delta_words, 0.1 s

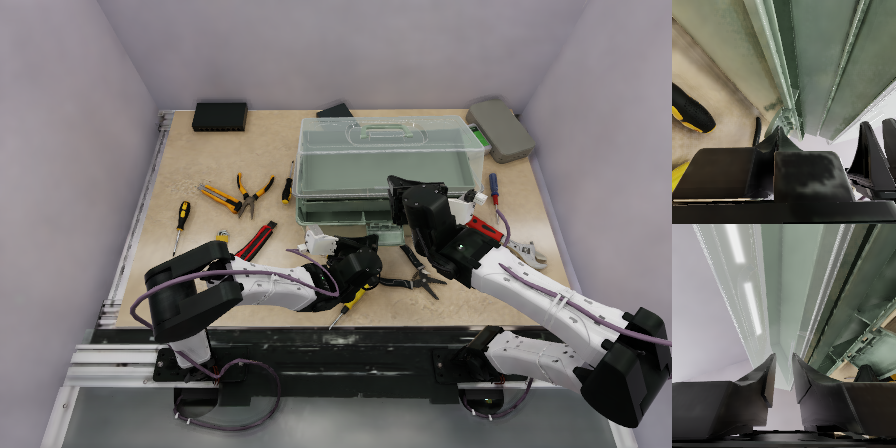R 128 631 434, -1 39 92, 5 92 -39, 24. L 87 763 376, 21 40 89, 20 -91 36, 0. Camera 864, 0 88 48, 100 0 0

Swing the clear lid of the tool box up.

R left 2 up 38 away 27 tipnear 5 cw 1 tipleft 2 close 2 L left 5 down 18 near 6 tipnear 2 cw 1 tipleft 4
